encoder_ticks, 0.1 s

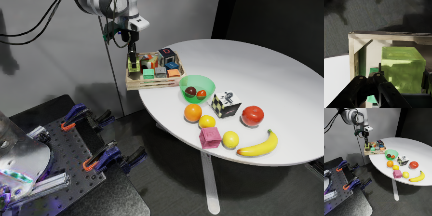R joints 41 28 -17 -124 17 151 44, 517 225 97, 0 1 -100, 53 85 1, 51. Camera 155 -388 493, 47 53 -71, 75 -66 0
2514,2372,1860,641,2246,3761,2546,51

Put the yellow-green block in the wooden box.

2523,2377,1852,650,2237,3751,2566,11
